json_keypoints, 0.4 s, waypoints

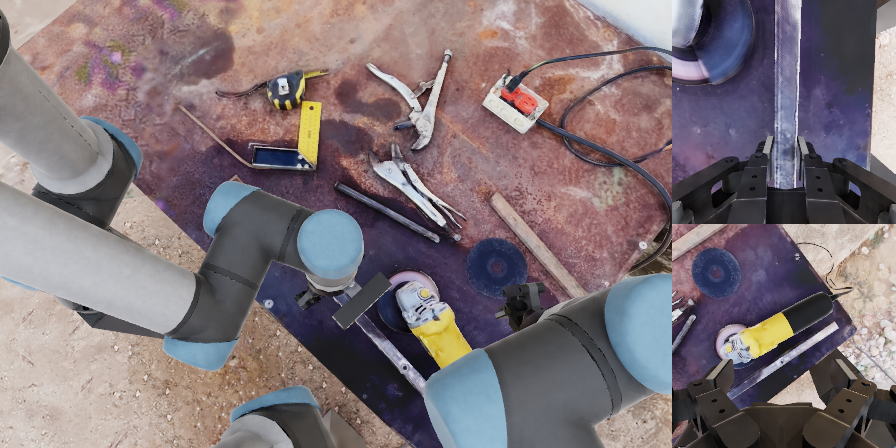R 328 -288 292, -3 -1 -100, -64 -76 3, 85. L 266 -45 61, -2 1 -100, -100 8 2, 19. Camera 175 -143 909, 20 18 -96, 68 -73 0
{"right": {"points": [332.1, -286.9, 412.2, 362.3, -247.9, 290.8, 294.6, -328.0, 293.6]}, "left": {"points": [268.6, -45.4, 180.6, 246.6, -43.2, 61.0, 285.1, -46.2, 60.2]}}

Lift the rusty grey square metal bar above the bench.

{"right": {"points": [332.1, -286.9, 412.0, 362.2, -247.8, 290.7, 294.5, -328.0, 293.5]}, "left": {"points": [334.1, 88.7, 270.7, 289.4, 73.4, 160.0, 308.1, 77.7, 153.7]}}
